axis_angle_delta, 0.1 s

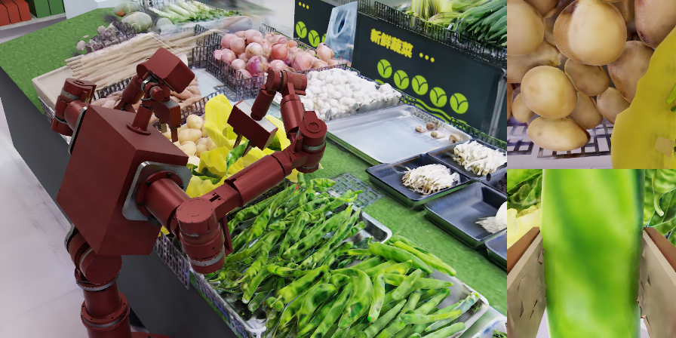R 374 -3 318, -15 35 -92, 30 -87 -38, 28. L 339 406 186, 2 -1 -100, -2 -100 1, 74. Camera -503 -1267 1295, 49 67 -56, 81 -59 0

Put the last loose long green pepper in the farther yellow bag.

right position: 0.6 0.4 -0.2; rotation: 0.26 0.04 -0.97 1.6; gripper: 1.7
left position: 0.0 0.0 0.0
